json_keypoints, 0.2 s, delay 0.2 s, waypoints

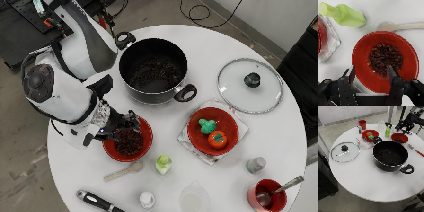R 635 -216 105, 22 29 -93, -46 -81 -36, 63. Camera 878 -336 774, -32 34 -89, 74 68 -1
{"arm": {"points": [608.6, -250.7, 216.7, 654.1, -182.4, 119.8, 615.8, -249.7, 89.9]}}

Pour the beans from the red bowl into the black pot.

{"arm": {"points": [567.1, -322.5, 204.8, 612.7, -247.2, 113.3, 576.0, -312.9, 78.5]}}
